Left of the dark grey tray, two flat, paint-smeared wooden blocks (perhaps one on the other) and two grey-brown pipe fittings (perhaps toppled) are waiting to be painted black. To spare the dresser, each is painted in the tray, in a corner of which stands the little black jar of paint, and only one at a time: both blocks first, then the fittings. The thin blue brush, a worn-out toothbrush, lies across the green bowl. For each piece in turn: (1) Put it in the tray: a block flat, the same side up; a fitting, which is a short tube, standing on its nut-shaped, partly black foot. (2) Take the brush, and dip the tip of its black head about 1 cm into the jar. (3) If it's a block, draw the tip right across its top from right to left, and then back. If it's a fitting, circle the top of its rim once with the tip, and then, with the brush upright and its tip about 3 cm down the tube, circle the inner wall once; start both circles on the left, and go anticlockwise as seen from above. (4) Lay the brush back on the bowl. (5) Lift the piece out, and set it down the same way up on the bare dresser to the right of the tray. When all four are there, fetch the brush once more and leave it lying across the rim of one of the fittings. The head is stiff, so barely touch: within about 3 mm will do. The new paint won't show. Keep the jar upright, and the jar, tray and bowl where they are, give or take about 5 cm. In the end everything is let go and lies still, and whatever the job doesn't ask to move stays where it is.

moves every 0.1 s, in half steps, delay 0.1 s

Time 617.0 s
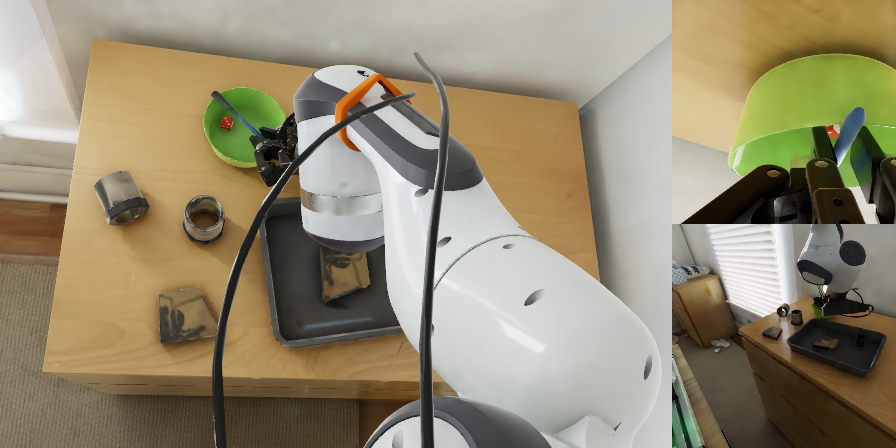C568 R518701349449572546433500426012e542577235

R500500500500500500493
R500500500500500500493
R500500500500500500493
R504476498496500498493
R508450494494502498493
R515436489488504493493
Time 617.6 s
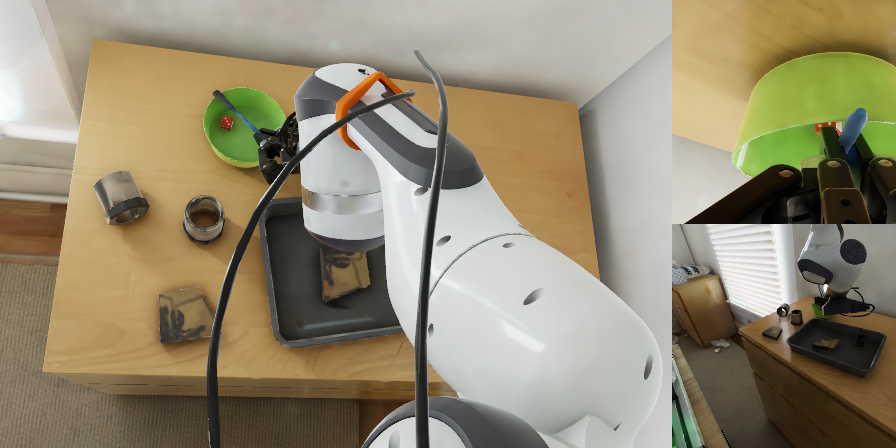C568 R519699349449573546433500426007e541575235

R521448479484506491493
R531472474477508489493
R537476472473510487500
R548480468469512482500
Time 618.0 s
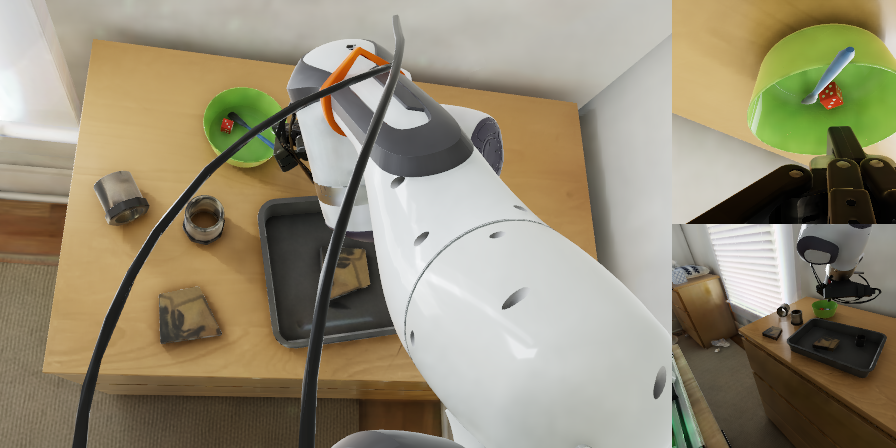C568 R524689346457581539429495430000e532564232

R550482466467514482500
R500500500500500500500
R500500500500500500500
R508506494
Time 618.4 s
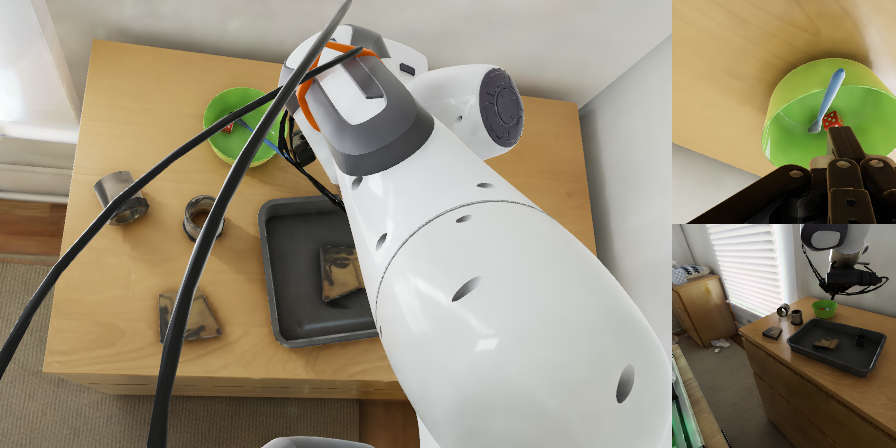C568 R529686343464588531425492434000e525560232

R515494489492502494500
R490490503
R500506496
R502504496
